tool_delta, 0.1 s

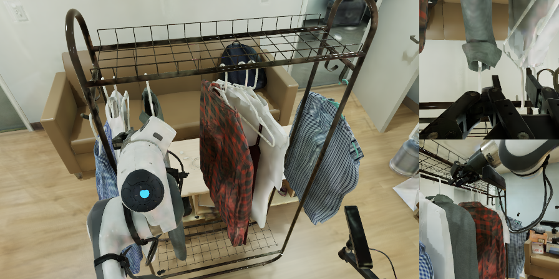R -195 497 559, -25 39 89, -96 0 -27, 36. Camera 1426, 0 69 72, 100 0 0

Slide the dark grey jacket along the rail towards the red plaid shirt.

R490481511499498500500
